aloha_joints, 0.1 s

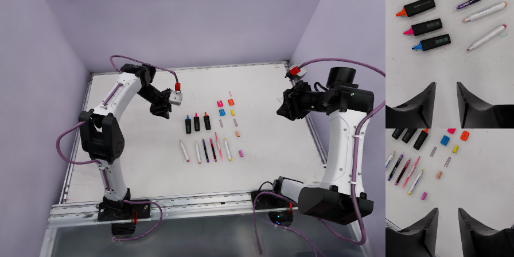R joints -20 66 83 -74 -39 -43, 247 -297 292, 60 45 -66, 58 -81 -3, 29. L joints -17 114 104 -76 40 87, 352 108 156, -14 -62 -77, -96 26 -3, 30. Camera -137 27 889, 48 -2 -87, -7 -100 -2
[-0.301, 1.983, 1.817, -1.324, 0.691, 1.515, 0.33, -0.344, 1.154, 1.441, -1.284, -0.683, -0.745, 0.33]

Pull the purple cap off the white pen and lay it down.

[-0.264, 2.008, 1.906, -1.380, 0.777, 1.485, 0.34, -0.383, 1.166, 1.522, -1.362, -0.769, -0.812, 0.34]
